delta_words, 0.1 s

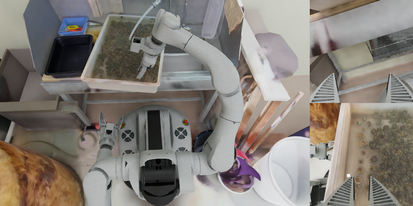R -81 797 600, -37 93 -4, 7 8 99, 35. L -267 1063 480, -5 36 93, 96 28 -6, 119. Camera 1710, 0 88 47, 100 0 0

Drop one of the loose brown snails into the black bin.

R left 23 down 29 near 2 tipnear 1 ccw 2 tipright 3 close 1
